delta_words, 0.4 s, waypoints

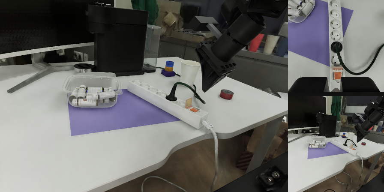R 192 184 472, -36 84 40, 73 -1 68, 0. Camera 308, 4 43 90, 99 -10 0

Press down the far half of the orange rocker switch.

R right 8 down 20 away 6 tipnear 2 ccw 2 tipright 1
